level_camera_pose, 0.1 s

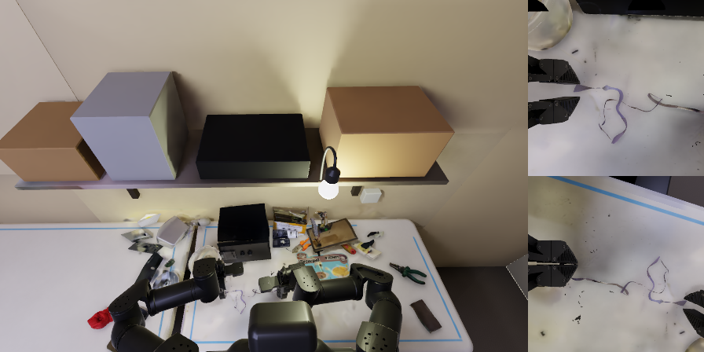R 58 1192 369, -13 99 -3, -26 -1 96, 1. L -201 1223 389, 1 100 -1, 18 -1 -98, 21. Camera 1256, -1 75 67, 100 1 0
R515798342487599497474499596001 L450806347501600499518499402021

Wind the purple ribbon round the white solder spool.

R515798342486599497474499596000 L451806348500600499518499402020
